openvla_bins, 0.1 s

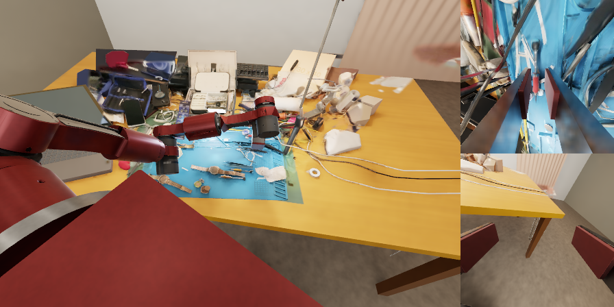R 574 373 430, 57 -34 75, 82 19 -54, 92. L 108 -76 893, 4 22 97, -9 97 -22, 16. Base. Head 37 49. Camera 656, 0 -66 -75

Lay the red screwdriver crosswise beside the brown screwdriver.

128 128 128 128 128 128 254 129 128 129 128 128 128 37 128 128 128 128 128
